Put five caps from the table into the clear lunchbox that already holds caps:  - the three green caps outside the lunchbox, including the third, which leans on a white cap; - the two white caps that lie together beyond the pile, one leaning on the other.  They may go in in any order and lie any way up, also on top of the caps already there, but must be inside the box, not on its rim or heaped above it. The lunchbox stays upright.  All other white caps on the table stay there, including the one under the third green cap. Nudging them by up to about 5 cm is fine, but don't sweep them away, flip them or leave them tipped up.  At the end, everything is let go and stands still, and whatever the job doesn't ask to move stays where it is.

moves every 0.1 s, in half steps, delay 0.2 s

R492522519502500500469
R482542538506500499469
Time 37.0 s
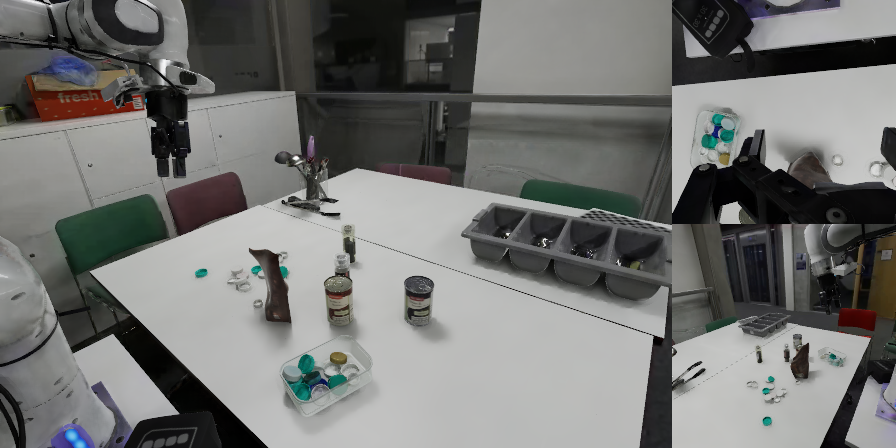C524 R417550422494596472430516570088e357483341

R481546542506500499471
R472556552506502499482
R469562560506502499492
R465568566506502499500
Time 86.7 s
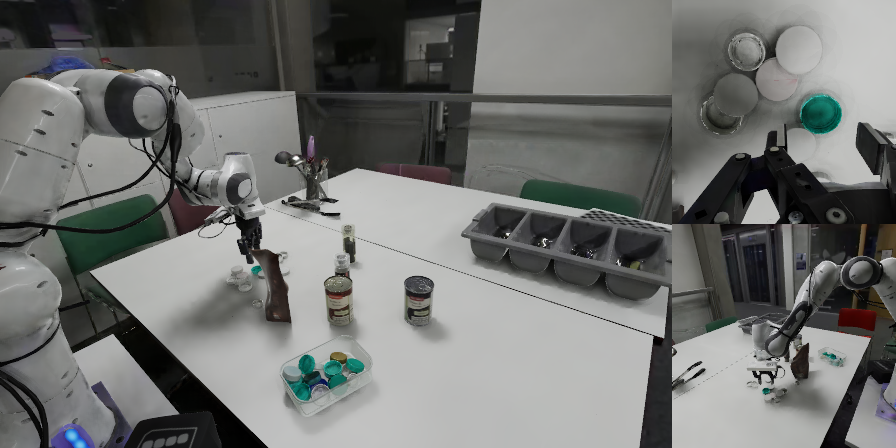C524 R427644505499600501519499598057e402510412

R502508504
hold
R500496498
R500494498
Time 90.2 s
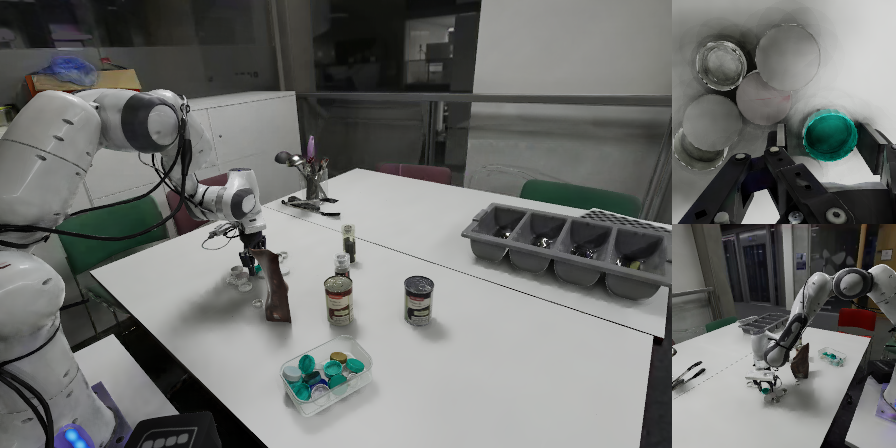C524 R427656506500600499528501596057e403518418

R498492500
R498494498
R498494498
R500496496
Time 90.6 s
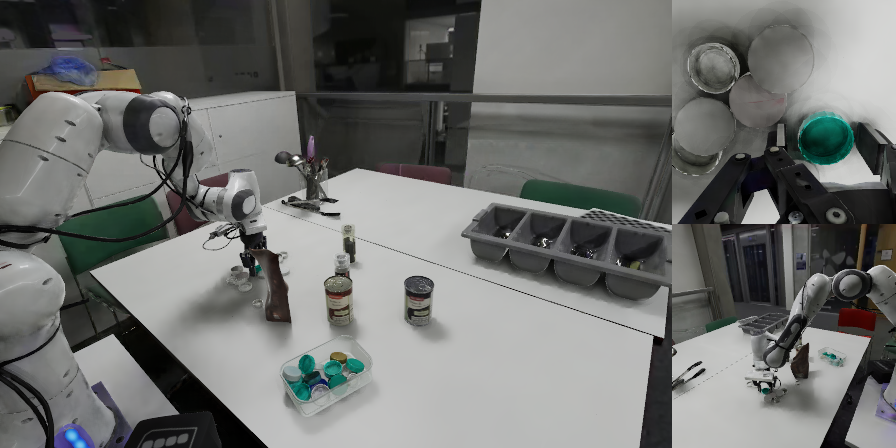C524 R427657507500600500529500596057e403519419

R500496496
R500496496
R500496496
R500496496
R500496496500498500460
R500496496500498500460
R500496496500498500460
R499496494500498500460
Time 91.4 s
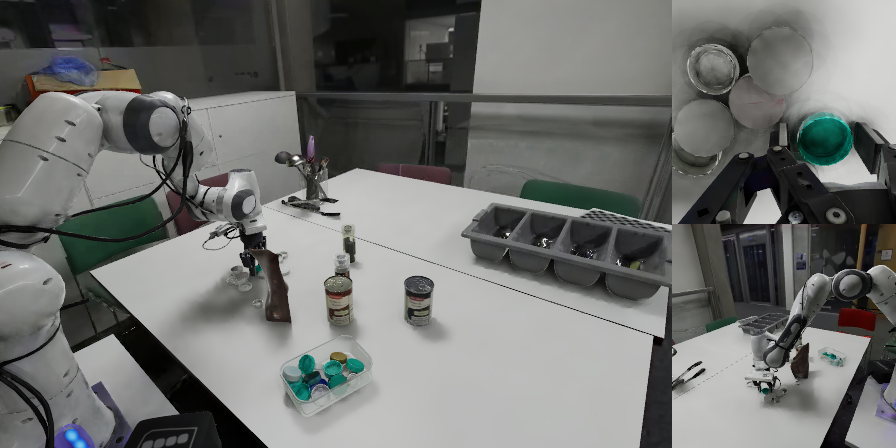C524 R427657507500600500529500596048e403519419

R499498494500498500461
R499500494500498500461
R499500494500498500461
R500500496
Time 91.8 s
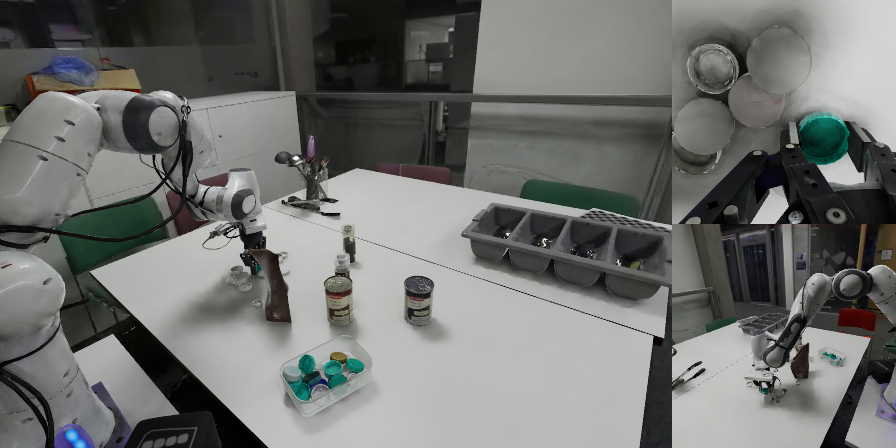C524 R427657507500600500528500596039e403518418

hold
hold
hold
R500474500
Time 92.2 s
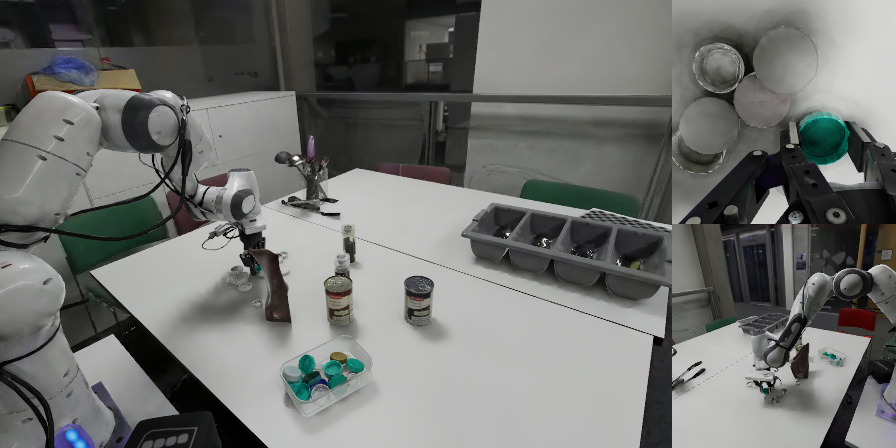C524 R427657506500600500528500596039e403518418

R500448500
R491416471500506500490
R477394438498510500490
R467406409496514502490
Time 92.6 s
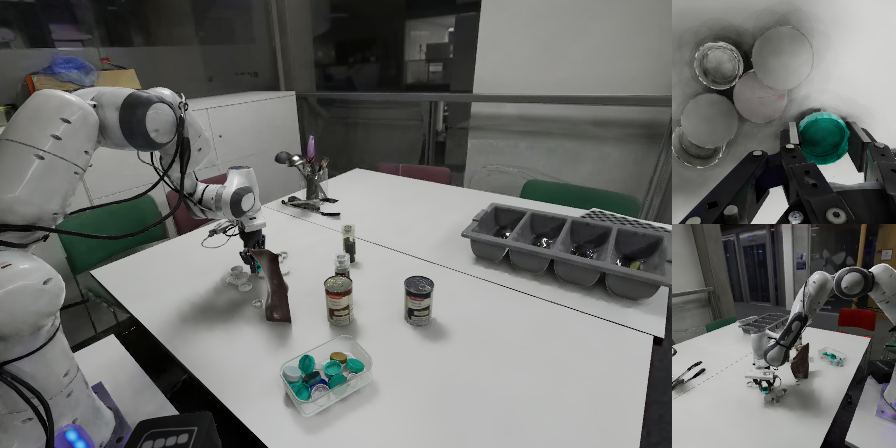C524 R427653507500600501528499596039e402515416

R461426392496514502490
R461446386494516501490
R470468411496514500490
R470476419500516500490
